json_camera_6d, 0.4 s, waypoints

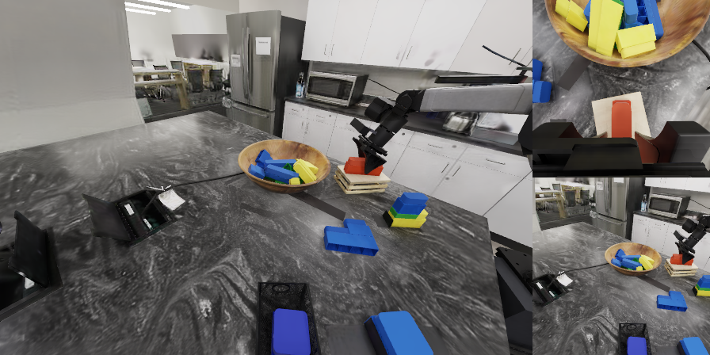R 373 -38 670, -46 71 53, 7 -56 82, 52. Camera 427, 4 -81 -58
{"arm": {"position": [0.373, -0.038, 0.670], "rotation": [-0.885, -0.415, -0.212, 0.067, -0.564, 0.823], "gripper": 0.052}}

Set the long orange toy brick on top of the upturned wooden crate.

{"arm": {"position": [0.374, -0.043, 0.668], "rotation": [-0.888, -0.411, -0.205, 0.071, -0.565, 0.822], "gripper": 0.074}}
